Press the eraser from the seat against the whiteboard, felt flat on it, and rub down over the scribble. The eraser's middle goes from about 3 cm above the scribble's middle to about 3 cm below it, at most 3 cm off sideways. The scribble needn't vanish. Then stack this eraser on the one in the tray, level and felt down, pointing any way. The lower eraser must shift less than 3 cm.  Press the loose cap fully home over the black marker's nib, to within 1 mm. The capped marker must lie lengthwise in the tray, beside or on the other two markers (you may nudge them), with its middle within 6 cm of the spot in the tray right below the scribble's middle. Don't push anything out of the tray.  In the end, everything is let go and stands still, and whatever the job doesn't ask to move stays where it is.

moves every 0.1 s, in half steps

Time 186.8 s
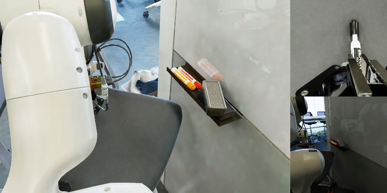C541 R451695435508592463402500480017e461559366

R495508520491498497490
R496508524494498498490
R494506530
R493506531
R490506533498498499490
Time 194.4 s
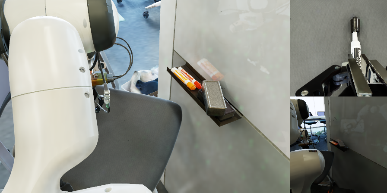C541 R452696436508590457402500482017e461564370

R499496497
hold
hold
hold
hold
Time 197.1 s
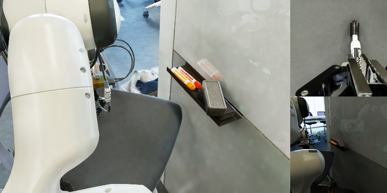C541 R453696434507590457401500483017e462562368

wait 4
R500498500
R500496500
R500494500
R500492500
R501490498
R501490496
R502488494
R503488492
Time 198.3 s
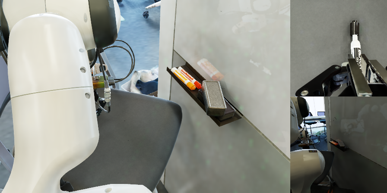C541 R453696433507590457401500484017e462562368

R502488494
R501488496
R500488500
R500488500
R499488502
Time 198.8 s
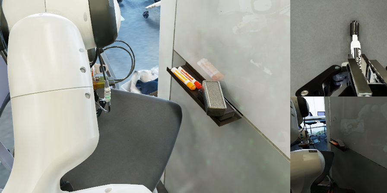C541 R453696432507590457401500484017e462561368

R499488502
R499490502
R499492502
R501496503
hold
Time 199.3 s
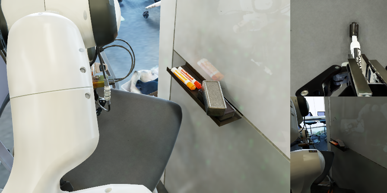C541 R453695432507590457401500484017e462560367

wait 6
R501502504498500499490
R500506506494502498490
R501508509491502497490
R500510511486504497490
R501510515486504497490
R499512521491504497490
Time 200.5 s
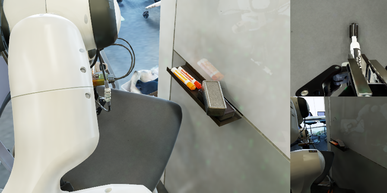C541 R453694432507588453401500485017e462562368

R498512525492502497490
R498512525494502498490
R498514525
R498516525
R499514521
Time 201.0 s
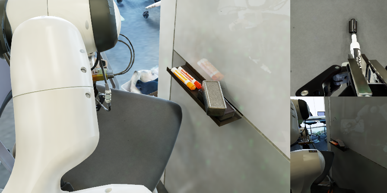C541 R452692435507588452401500485017e462565370

R500510519500502500490
R498506516
R499502515502502501490
R499504510
R500506506
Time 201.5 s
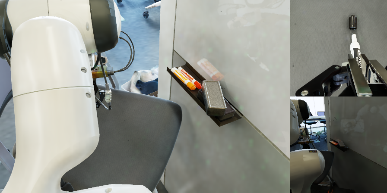C541 R452691438507588454401500485017e462565370

R499508504
R499510502
R499510502
R499510502
R499510502
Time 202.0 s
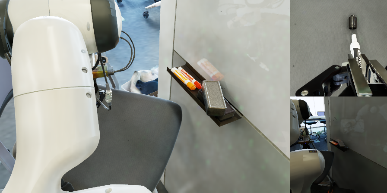C541 R452691438507588454401500486017e462565370

R499510502
R499508504
R499506504
hold
hold
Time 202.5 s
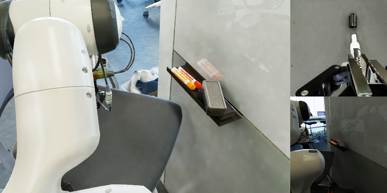C541 R452693438507588453401500486017e462566371

hold
hold
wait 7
R499476496500504500490
R498454493500508500490
R494454487497524501490
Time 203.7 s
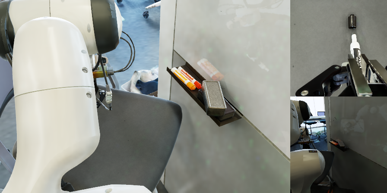C541 R452691438506588453401501489017e463566371

R490460480495538502490
R489478473492548504490
R491494467492554504490
R490504462492556504490
R489506460492556504490
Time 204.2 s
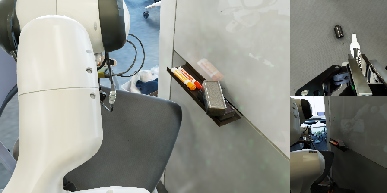C541 R450688435490585449402500519017e466564370

R488504462493556502490
R487504464495556502490
R489508466496558501490
R489512466497558501490
R492520474500544500490
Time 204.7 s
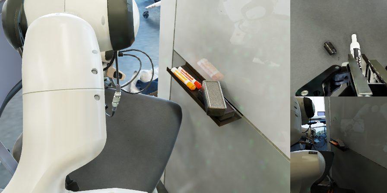C541 R448691430471581449414501551017e470562369

R497524480503530499490
R496524486503518497490
R495518490505512498490
R496516494505508498490
R499518497504506499490
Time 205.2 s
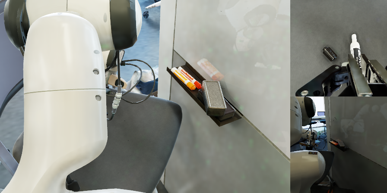C541 R447694428467581451419502558017e471562369

R501516498504504499490
R502522501504504499490
R502526501506504500490
R501526503506504500490
R501522503506504500490
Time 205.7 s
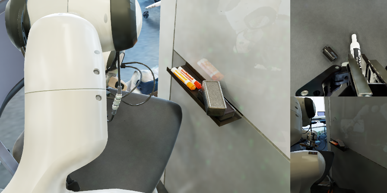C541 R447696427467581451419502559017e471562370

R501516503506502500490
R501514503506502500490
R501514503506502500490
R501514503506502500490
R501512503
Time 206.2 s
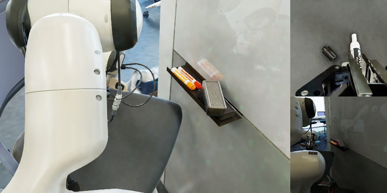C541 R447697427466581452420502560017e471563370

R502510501
R500506500
hold
hold
hold
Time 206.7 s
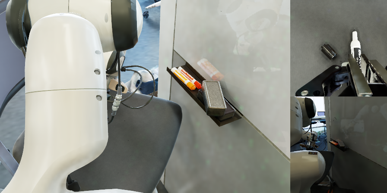C541 R448699428466582454420501560017e471562370

hold
hold
hold
hold
R501498498498500499514
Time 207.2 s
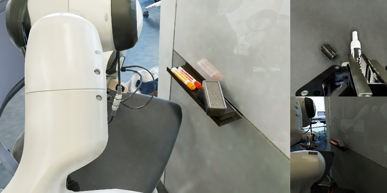C541 R448698428466582454420500560017e471562369

R501498498498500499510
R501498498498500499510
hold
R502496501
R501496503
R501496503
R501496503
R501496503
R501496503
R501496503
R502466501
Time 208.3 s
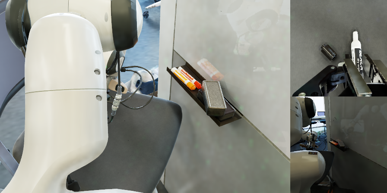C541 R447698428466582454420500560027e471562369

R502434501500498500500
R509422503510486497500
R519420507517474493500
R525436502524462492500
R527454497529454491500
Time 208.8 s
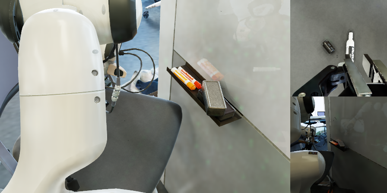C541 R449686432472586458414496551027e471555364

R527470497531450492500
R528480499533450491500
R530482500535450491500
R529480502535450491500
R529476502535448491500
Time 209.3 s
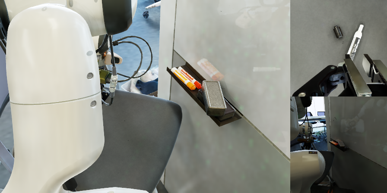C541 R453681434486594470403493523027e469547357

R528474504535448491500
R527476503534446493500
R525476502532446494500
R522480499527444495500
R520482499525444496500
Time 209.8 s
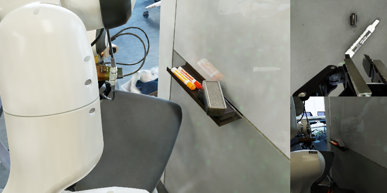C541 R457676437496599486400495492027e469541350

R517484500522442497500
R517486500520440499500
R517488500518438498500
R517488500515438499500
R517490500513438498500
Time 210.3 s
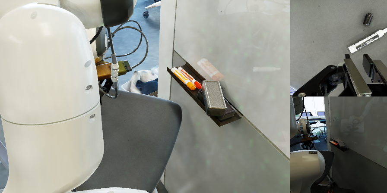C541 R460674438500600495409498458027e470538346

R516490502511438500500
R515492501509438499500
R513494500508438501500
R513496500506438500500
R513496500506438500500
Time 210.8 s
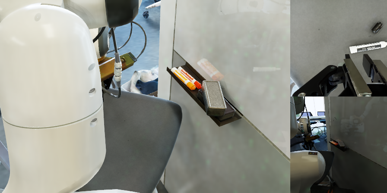C541 R461672439500600498429498429027e472537345

R513496500506436500500
R511496500506436500500
R509498499504436499500
R509498499504438499500
R508498496504438499500
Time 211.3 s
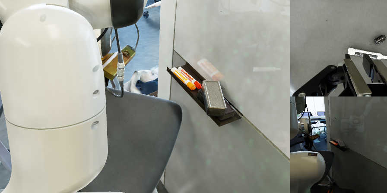C541 R462672439500600498459498409027e473537344

R508498496504438499500
R508498494504436499511
R506498494504436499511
R507498492504436499508
R505500491504438499500
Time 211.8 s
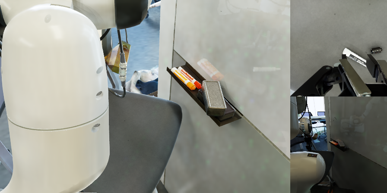C541 R463672437500600498495498400038e475536344

R503500491504438499500
R503500491506438500500
R502500488506438500500
R502500488506438500500
R501502485506436500500
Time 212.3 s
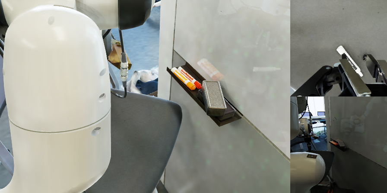C541 R462672435499600498530498405038e476536343

R501502485506436500500
R500502483505438498500
R500502483505438498500
R496504482506438500500
R497504480506438500500
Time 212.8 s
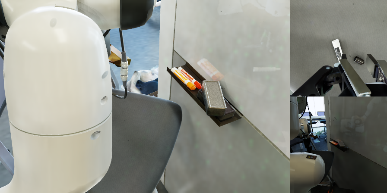C541 R461673432500600498562499422038e476535341

R497506478506438500500
R496508475506436500500
R495512473506436500500
R492514469504438499500
R486526461504438499500
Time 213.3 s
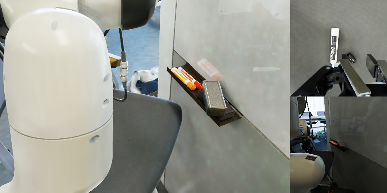C541 R459675427499600498586499449038e477534340

R484532456506442500500
R486528463506454500500
R489526464506462500500
R491522471506470500500
R492520476506474500500
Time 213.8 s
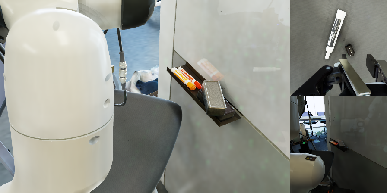C541 R456681420500600498595499470038e476534339

R493518478506476500500
R493514483506480502500
R494512487504482501500
R495512490504484501500
R494512492506484500500
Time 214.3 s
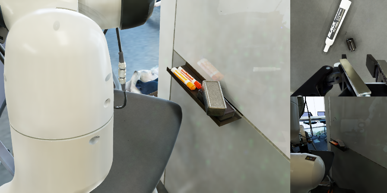C541 R455684416500600497598499478038e476534339

R493514491506484502500
R494512494506486502500
R494508498504488501500
R497504503506490502500
R496504505506492502500
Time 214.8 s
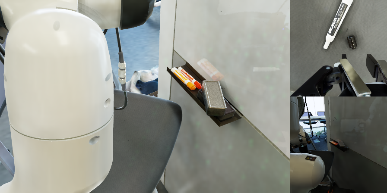C541 R454685414500600498598499481038e476534339

R496504505506492502500
R498504506504492501500
R499504504504494501500
hold
hold
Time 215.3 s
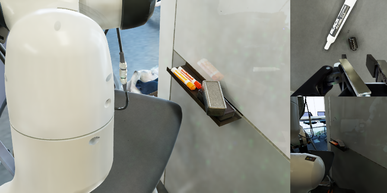C541 R454685415500600500599500484038e476534339

hold
hold
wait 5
R503518510500498500500
R505538517
R507552522499496502500
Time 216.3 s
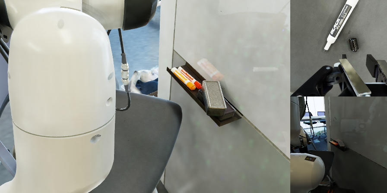C541 R454687415500600501599500487038e477535341

R508558524
R506552524
R503546520
R501536515
R498530512
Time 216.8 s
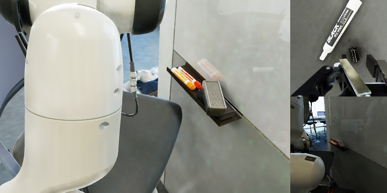C541 R456696417498600500599502489038e480540349

R499520510e507516522
R497518508e506516519
R499518508
R499518508
R499520508
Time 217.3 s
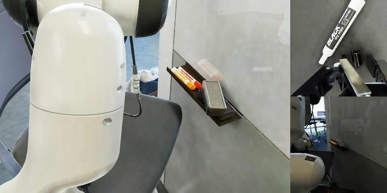C541 R455699417498600500599501490038e481543352

R500514506
R502510507
R504506508
R506504506
R504504506
R504504506
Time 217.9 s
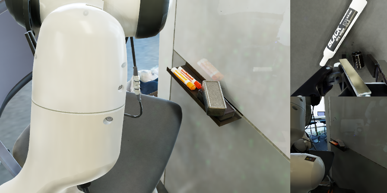C541 R455700418498600500599502489038e481544353

R504504506
R503504503
R499504502
R498504499
R498504499
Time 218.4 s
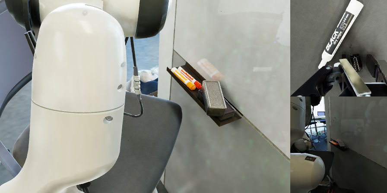C541 R456700419499600501599501487038e481544353

R499504497
R499504497
R499504497
R499502497498498499484
R499500497498498499484
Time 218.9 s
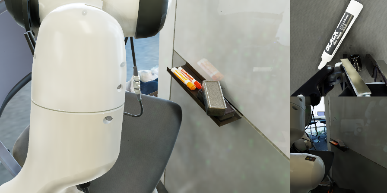C541 R456700419499600501599501487030e481544353

R497500497498498499465
R494502492498498499476
R494502492498498499478
R494502492497498501483
R494502492497498501483
R494502492497498501483
R494502492
R494502492
R494502492
R494502492
R494502492
R494502492
R494502492
R494502492
R494502492
R494502492
R494502492
R494502492
R494496492
R494490492
R494484492
R494478492
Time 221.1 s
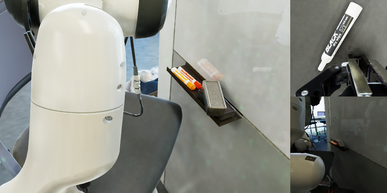C541 R456700419499600501599501487017e481544353

R494472492
R498468493
R504462495
R505456498
R507450498
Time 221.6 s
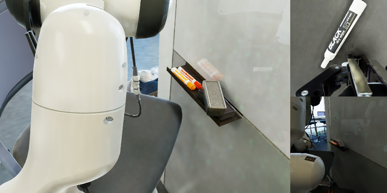C541 R454700418498600499599502487017e482544353

R507444498
R506438500
R508432501
R508432501e502462448
R500500500500500500490
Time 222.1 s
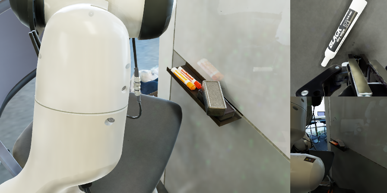C541 R454699418496600498599503487017e483544353

R500500500
hold
hold
hold
hold
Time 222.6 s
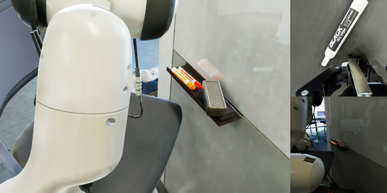C541 R454700418497600498599503488017e483544353

R506492502501506498490
R512484502501508498490
R521478501503510497490
R530474500504512495490
R543474498504518495490
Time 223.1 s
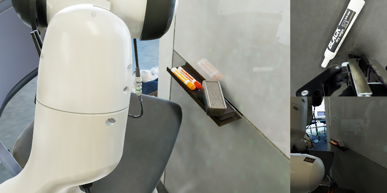C541 R454700418497600498598503482017e483544353

R554474498504522495490
R565474496504526495490
R572472496504526495490
R574472495504528495490
R577472493503528497490
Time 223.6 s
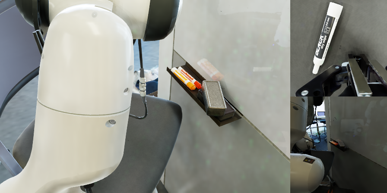C541 R459700418497600498595502469017e485544352

R584472492504528495490
R590472492504530495490
R586472490504530495490
R577470492503530497490
R573470492503530497490
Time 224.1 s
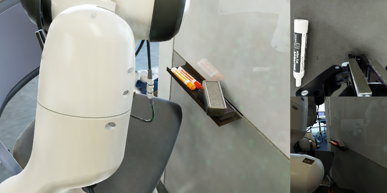C541 R469700417498600498588501453017e487543351

R570470493505528498490
R557470495505522498490
R553470495505520498490
R551470495505520498490
R551470495505518498490
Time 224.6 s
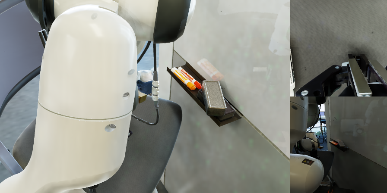C541 R475700416498600497582500443017e489542350

R544470496506514496490
R542470496506514496490
R542470496505514498490
R542470496505514498490
R544470496505514498490
